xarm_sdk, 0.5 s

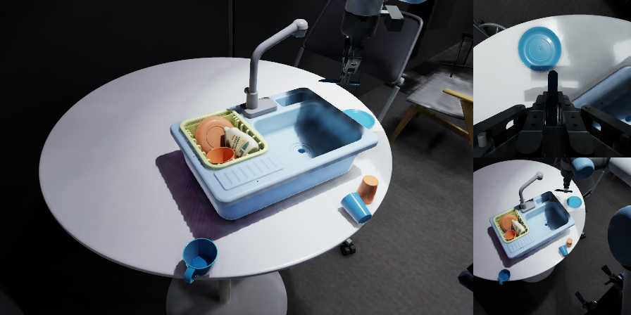R 726 -202 149, 2 -2 -100, -67 74 -2, 11. Camera 314 459 507, 60 -46 -65, -61 -79 1
arm.set_servo_cartesian([726.0, -201.7, 148.6, -178.6, -0.1, -137.9])
arm.set_gripper_position(114)

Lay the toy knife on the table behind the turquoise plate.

arm.set_servo_cartesian([780.4, -261.0, 50.0, -178.7, 0.0, -108.2])
arm.set_gripper_position(2)
